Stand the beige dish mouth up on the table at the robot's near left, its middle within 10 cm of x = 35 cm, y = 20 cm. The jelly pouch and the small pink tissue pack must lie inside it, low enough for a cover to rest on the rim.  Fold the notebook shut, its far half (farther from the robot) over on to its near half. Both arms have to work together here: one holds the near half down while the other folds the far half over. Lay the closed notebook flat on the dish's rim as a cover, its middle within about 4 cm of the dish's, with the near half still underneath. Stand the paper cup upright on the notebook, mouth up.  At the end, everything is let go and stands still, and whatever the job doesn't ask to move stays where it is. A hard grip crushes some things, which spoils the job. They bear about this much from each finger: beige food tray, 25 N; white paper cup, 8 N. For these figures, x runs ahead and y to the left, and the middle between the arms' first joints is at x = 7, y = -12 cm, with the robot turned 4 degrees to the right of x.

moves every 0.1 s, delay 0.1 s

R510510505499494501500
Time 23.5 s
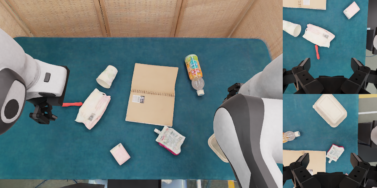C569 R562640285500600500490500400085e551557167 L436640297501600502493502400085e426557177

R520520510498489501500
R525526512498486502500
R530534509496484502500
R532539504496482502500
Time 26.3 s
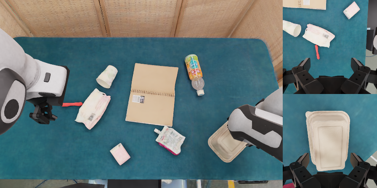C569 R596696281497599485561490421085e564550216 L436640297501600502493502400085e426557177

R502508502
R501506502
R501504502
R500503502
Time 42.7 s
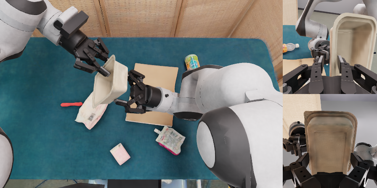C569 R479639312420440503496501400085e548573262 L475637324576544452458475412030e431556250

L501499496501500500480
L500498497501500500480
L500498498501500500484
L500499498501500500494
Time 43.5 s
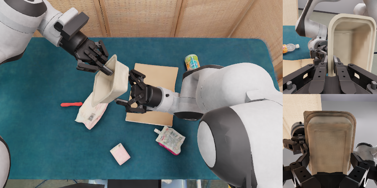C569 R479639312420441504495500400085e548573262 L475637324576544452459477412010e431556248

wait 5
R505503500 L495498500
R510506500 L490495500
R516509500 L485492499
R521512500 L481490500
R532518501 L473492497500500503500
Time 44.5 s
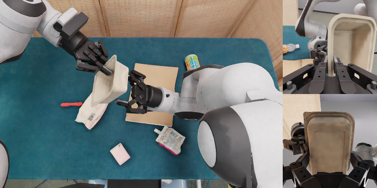C569 R480640311419441503496500400085e549573262 L475637323576544453459477412010e431555248

R541523502 L468495494500501505500
R539521502501501503500 L471496492499501504500
R537517502502501501500 L468505487500502508500
R533513501502501499500 L464513481500502511500
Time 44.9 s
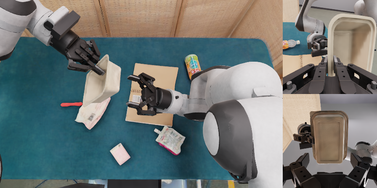C569 R489645311418443503497499400085e552575264 L468636323575548454461477411010e430555246

R531509500502501496500 L460520478501502514500
R524504500502501497500 L468517483501501512500
R521501499502501494500 L467518483502500512500
R518497498502501490500 L465520482503500514500
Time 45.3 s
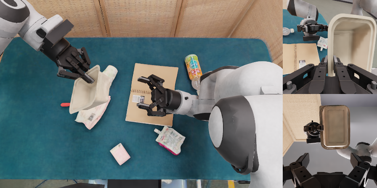C569 R497649311415447504497499400085e555575264 L458642317567558453462472412010e428553241

R517496497501501486500 L460524480503500516500
R514494497500501487500 L468517484502500513500
R515492496499501486500 L467517485502500513500
R515492494499502484500 L464520486502499515500
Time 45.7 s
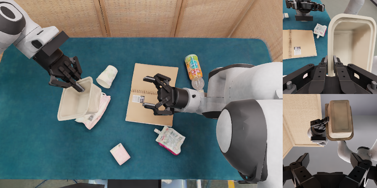C569 R501649311410456503497501400085e556571261 L450648313558567454464471412010e427552237

R517493493499502483500 L459524486502499517500
R513493493499502487500 L468517489501498514500
R513492493498502487500 L467517491501498514500
R513494492498501485500 L463519494501498516500
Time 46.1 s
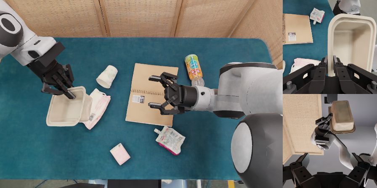C569 R505647311405470503496501400085e558564252 L441655309548575455466469411010e426551234

R515495492498501483500 L457523494501498519500
R512494493498501487500 L466517496501497514500
R512493493498502487500 L465517497501497514500
R513494492498502486500 L461519497501497516500
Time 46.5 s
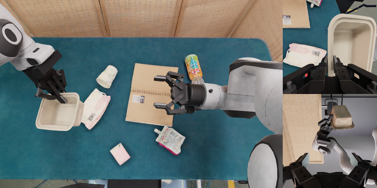C569 R509646310401484504496501400085e559558243 L431662308537582457469467411010e426550232

R514495492498501484500 L455522497502497518500
R512495493498501487500 L464517498501497514500
R512494493498501487500 L463517494501497514500
R513495492498502485500 L460518491501497516500
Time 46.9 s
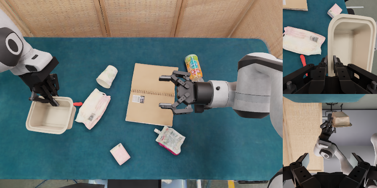C569 R513645309400498504496500400085e559554234 L422668307525588459473465410010e425550232

R515496491498502483500 L456521488502497518500
R517495491498502482500 L459521478502497517500
R517493490499502482500 L464519470502497516500
R517494490499502483500 L468517464503497515500
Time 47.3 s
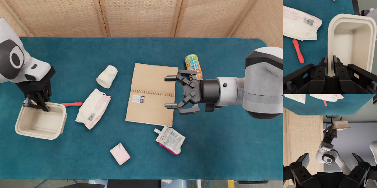C569 R518645309401516504495500400085e560551224 L411675303511591460477463410010e425550230

R518494490498502482500 L473519462503497514500
R518496490498502481500 L476521461503497514500
R516497490498502483500 L479520466503497512500
R518497490498501480500 L483527475503496509500
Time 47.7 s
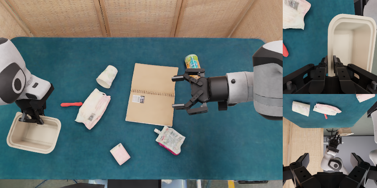C569 R524644307406534505495500400085e560549212 L404682292499592462481462409010e424549224

R520499489498501478500 L486534483502496506500
R515499491498502483500 L488526491501496504500
R516498491498502483500 L488532496500496504500
R519501489498502480500 L487539501499496504500
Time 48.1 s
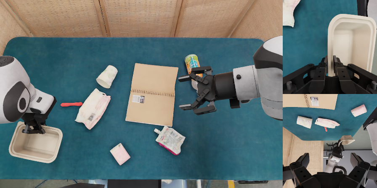C569 R529643306415553504495500400085e560548203 L403690286497593465482465408010e423549224

R516503490498502484500 L487534503499496504500
R518502490498502482500 L487538502498496504500
R521503489498502479500 L488541503498496503500
R525504489498502476500 L489536504498496503500
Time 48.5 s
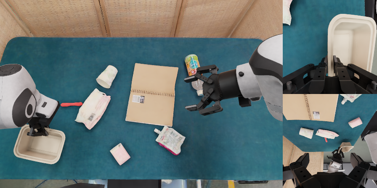C569 R534643305427568504494500400085e559549196 L403699286495594465482465408010e424550232

R526503489498502474500 L490531503498496502500
R527504488498502474500 L491524504498496502500
R527504488498503474500 L492519506499496502500
R528506489498503474500 L493514507499496501500
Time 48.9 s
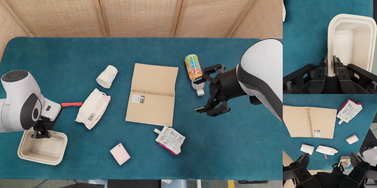C569 R542643303447585503494500400085e556549190 L402707285495593465483464408010e425553240

R528507489498503473500 L493510507499496501500
R520507490498502481500 L493508507499497501500
R518507490498502483500 L492506507499497501500
R519508490498502484500 L492506507499497501500
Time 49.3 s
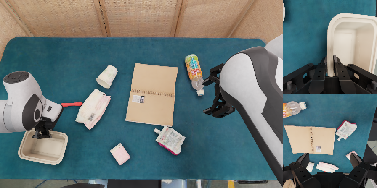C569 R549643302470595502493500400085e553550186 L402708285495594465484465408010e425553242

R520509491498502484500 L492506507499497501500
R514508492499502488500 L493506506499497501500
R512507492499502490500 L494505504
R512507492499502490500 L496503502
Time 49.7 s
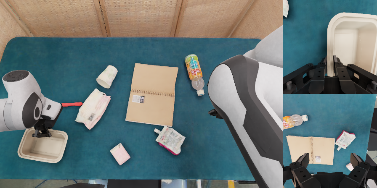C569 R553644301484599502492500400085e551550185 L401709286495593465486464408010e425554244

R513507491499502490500 L498502500
R514507491498502490500
R514507491498502489500 L500499498
R512507492499501491500 L501499498
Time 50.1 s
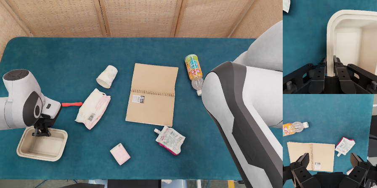C569 R556644300494600501492500400085e549551184 L400710287495593464486464408010e425555246

R508506493499501494500 L501499498
R505506494499501497500 L501499498
R505506494 L501499498
R505506494 L501499498
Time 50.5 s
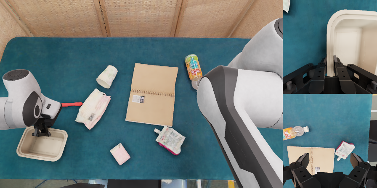C569 R558644300499600501492501400085e548551184 L400710287495593464486464408010e425555246

R504506494 L501499498
R503505495 L501499498
R501504496 L501499498
R501502498 L501499498
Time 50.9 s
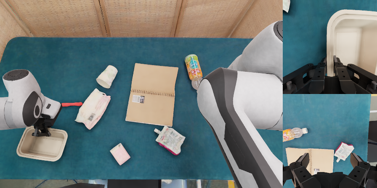C569 R559645299500600500491500400085e548551184 L400710287495593464486464408010e425555246

L501499498
L501498498
L501498500
L501497502
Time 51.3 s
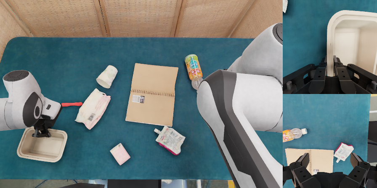C569 R559646298500600500491500400085e548551183 L400710286495593463487463408010e425555246

L500497503
L500497503
L500498502
L500498502
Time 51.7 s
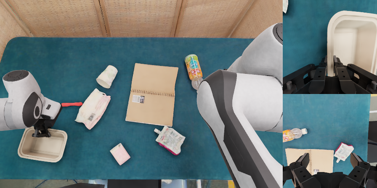C569 R559646298500600500491500400085e548551183 L400710286495593464487463408010e425555245

hold
hold
hold
hold
L500501499499501500517
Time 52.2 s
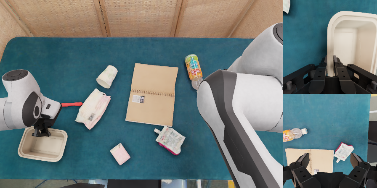C569 R559646298500600500491500400085e548551183 L400709287495593464487464408010e425554245

L500501499499501500517
L500501499499501500514
hold
hold
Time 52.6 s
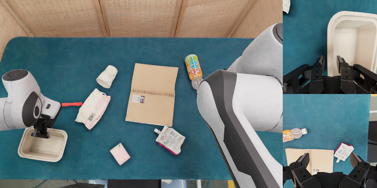C569 R559646298500600500491500400085e548551183 L400709287495593464487464408027e425554245

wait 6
L500491503
L500482507
L501469512
L501457515
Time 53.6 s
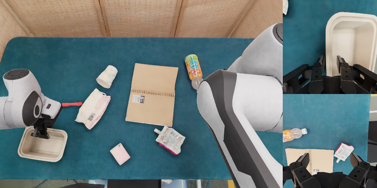C569 R559646298500600500491500400085e548551183 L400708287495593462486462409027e425554244

L504447515502499501540
L507441514503498501540
L519451516504493504540
L531464519506489507540
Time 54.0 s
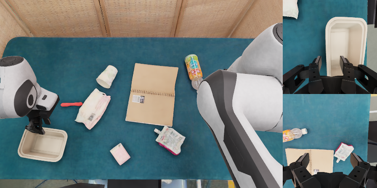C569 R559646298500600500491500400085e548551183 L401696291494592462486462409045e425551235

L536476520506488508536
L541485516505488509526
L544488513505487509517
L544489511505487508507
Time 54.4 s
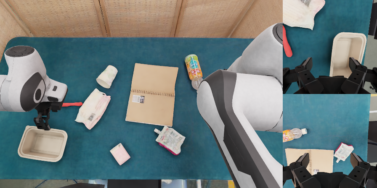C569 R559646298500600500491500400085e548551183 L412689296490594467498466406081e426550229

L546489508505487508500
L547489505505487507500
L548489503505486507500
L549490500505486506500
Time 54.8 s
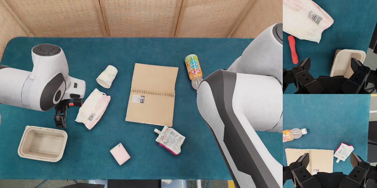C569 R559646298500600500491500400085e548551183 L425688299484594470510471405085e429549228

L550491498505486506500
L550492497504487505500
L550493494504487505500
L550494492504487505500
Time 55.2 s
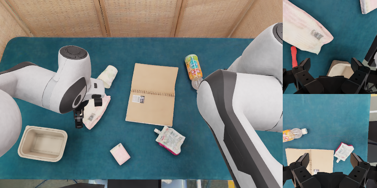C569 R559646298500600500491500400085e548551183 L440687298480594472522477405085e432549227

L549495491504487505500
L549497488504487505500
L548498485504487505500
L547499484504487505500
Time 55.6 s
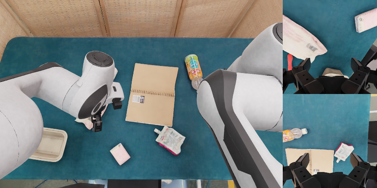C569 R559646299500600500491500400085e548551183 L454686294476594475532483407085e435549226

L545501479503486505500
L544503476503486505500
L541504474503486505500
L535505468503487505500
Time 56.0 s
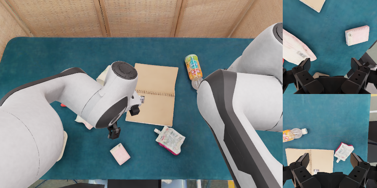C569 R559646299500600500491500400085e548551183 L466687288472593477542490410085e438549225

L529506462503487505500
L523506460502487505500
L516509459502488505500
L512510462503489504500
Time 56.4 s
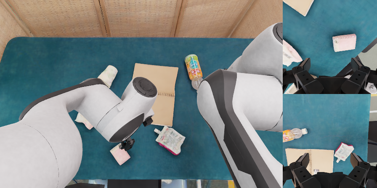C569 R559646299500600500491500400085e548551183 L476689276468592477551496414085e440549224

L509510466503489503500
L507507475502491501500
L506510485502493499500
L505513493502495498500
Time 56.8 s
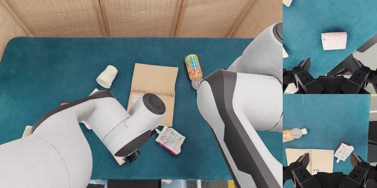C569 R559646299500600500491500400085e548551183 L477692268464590476556500417085e441549223

L505515496502495497500
L505516497502496497500
L506516498501496497500
L506515498501497498500
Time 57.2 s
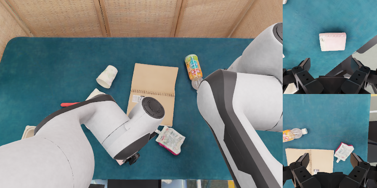C569 R559646299500600500491500400085e548551183 L477695267465590476557500418085e442550224

L506515499501497498500
L506515500502497498500
L505512501502497498500
L505509501502497498500
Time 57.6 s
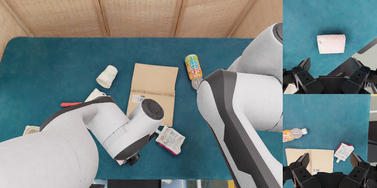C569 R559646299500600500491500400085e548551183 L477698266465590475558499418085e443550227

L504506502502498498500
L504504502502498498500
L504504502503498498500
L504504502503498498500
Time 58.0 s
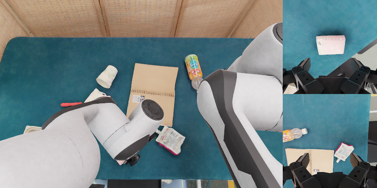C569 R559646299500600500491500400085e548551183 L477699266466590475558499418085e444551228

L503503501502498499500
L501502501
hold
hold
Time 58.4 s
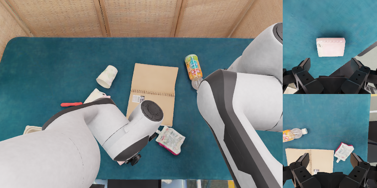C569 R559646299500600500491500400085e548551183 L478699266467591476559500419085e444551228

hold
L497514498
L495527496
L492537494
